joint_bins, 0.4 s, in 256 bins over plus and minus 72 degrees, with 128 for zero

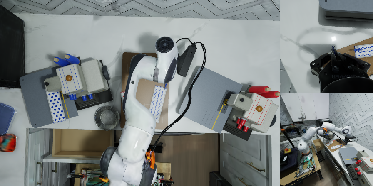R joints -4 44 -14 -64 -5 108 -85, 725 -221 48, -7 -24 -97, -95 31 -1, 7. Camera 536 -60 1147, 3 0 -100, 7 -100 0

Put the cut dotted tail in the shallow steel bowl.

132 110 128 113 127 123 138 0
